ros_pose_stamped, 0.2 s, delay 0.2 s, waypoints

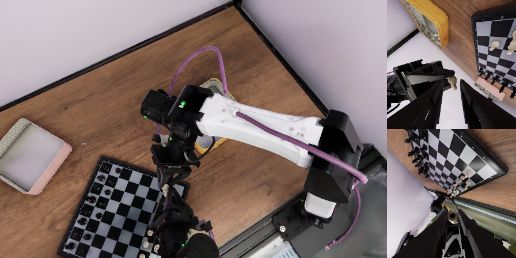R 252 -1 151, -37 61 -71, -36 -79 -49, 17. L 221 6 159, 83 -29 -48, -12 74 -67, 29. Camera 152 -9 750, 29 -19 -94, -52 -86 2
right_pose: {position: {x: 0.2521, y: -0.0012, z: 0.1511}, orientation: {x: -0.916, y: 0.119, z: 0.239, w: 0.300}}
right_gripper: {position: 0.0167}
left_pose: {position: {x: 0.2212, y: 0.0064, z: 0.1591}, orientation: {x: -0.221, y: 0.830, z: -0.288, w: 0.423}}
left_gripper: {position: 0.0287}

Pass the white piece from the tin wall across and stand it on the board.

right_pose: {position: {x: 0.2525, y: -0.0018, z: 0.1510}, orientation: {x: -0.917, y: 0.117, z: 0.237, w: 0.300}}
right_gripper: {position: 0.0108}
left_pose: {position: {x: 0.2210, y: 0.0068, z: 0.1592}, orientation: {x: -0.225, y: 0.828, z: -0.289, w: 0.424}}
left_gripper: {position: 0.0019}
